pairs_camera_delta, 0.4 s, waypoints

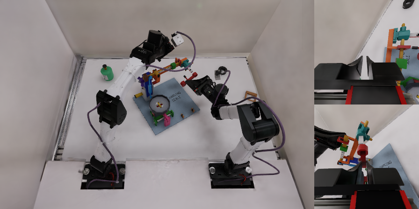R 166 -120 975, -56 -70 45, 41 24 88, 12. L 31 -277 949, 47 -40 79, 55 83 9, 15. Camera 950, -1 -50 -87

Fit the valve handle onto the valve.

R: position x=-6 y=-3 z=-4 rotation rx=+0.7 ry=-0.4 rz=+0.4 grip=-12 | L: position x=+0 y=+0 z=+0 rotation rx=-0.1 ry=+0.0 rz=+0.0 grip=+1
